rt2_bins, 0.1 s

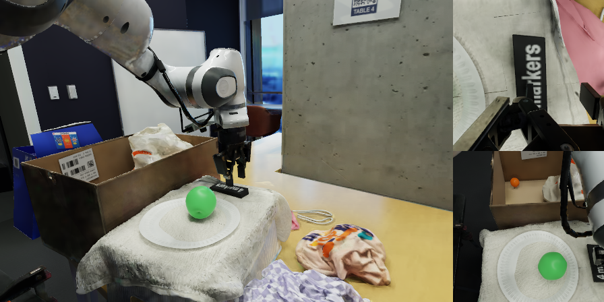R 796 -32 190, 8 0 -100, 99 -9 8, 54. Camera 173 -404 481, 81 52 -27, 53 -85 -4

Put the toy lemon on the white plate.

0 125 130 137 128 128 128 99
